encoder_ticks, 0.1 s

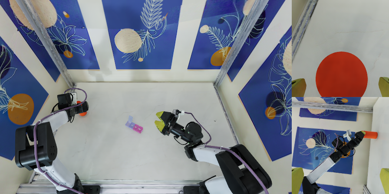R joints 22 85 21 70 -37 90, 302 -78 219, 51 85 9, 11 4 -99, 89. L joints 14 102 61 -2 1 1, 463 418 102, 70 17 -69, 23 -97 -1, 82. Camera -73 -30 860, 63 1 -78, 0 -100 -1
2295,3010,2284,2846,1626,3071,89,2207,3213,2742,2021,2058,2065,82

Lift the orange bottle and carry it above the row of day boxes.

2295,3010,2284,2846,1626,3071,91,2204,3236,2754,2062,2053,2058,81
